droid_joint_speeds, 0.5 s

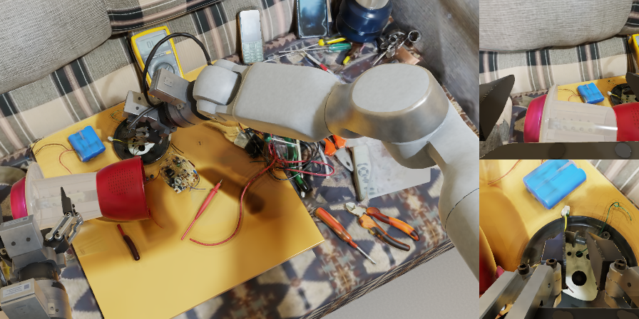R joints 3 78 -79 37 73 -8 -22, 674 30 42, 38 56 -74, 82 -57 -1, 21. L joints 76 -80 -30 -115 -5 25 5, 534 215 238, 94 -13 -30, -15 -99 -2, 98. Camera 123 51 1076, 35 -18 -92, -45 -89 0

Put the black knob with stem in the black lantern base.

[-0.01, 0.04, 0.00, -0.07, -0.01, 0.02, -0.05, 0.98, 0.00, 0.00, 0.00, 0.00, 0.00, 0.00, 0.00, 0.00]
